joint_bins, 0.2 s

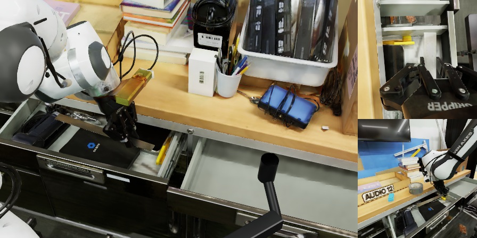R joints -17 3 18 -137 -34 129 -62, 459 -71 306, -11 -41 -91, -99 6 9, 26. Camera -283 -451 1204, 67 22 -70, 31 -95 0

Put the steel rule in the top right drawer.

127 128 126 128 127 129 126 1
